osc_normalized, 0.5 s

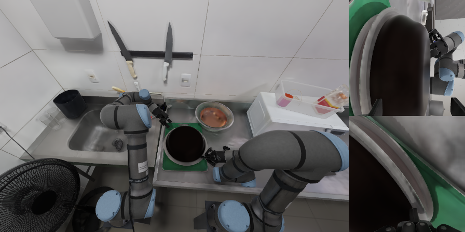R 333 -195 56, 19 77 -61, -73 -31 -62, 0. L 543 53 122, -62 -74 -27, -18 -21 96, 88. Camera -65 -21 938, 65 4 -76, 7 -100 0

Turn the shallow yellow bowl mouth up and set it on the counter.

[0.000, 0.000, 0.000, 0.000, 0.000, 0.000, 1.00, -0.007, -0.003, -0.066, 0.026, -0.009, -0.009, -1.00]
